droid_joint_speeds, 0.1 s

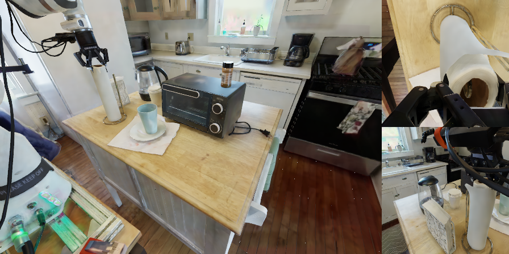R joints -30 -11 59 -125 1 114 124, 432 227 260, -1 -17 -99, 100 -9 0, 53. Camera 8 -539 448, 70 43 -56, 51 -86 -2

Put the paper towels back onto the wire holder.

[0.01, -0.03, 0.01, -0.01, 0.03, -0.01, -0.01, 0.86]
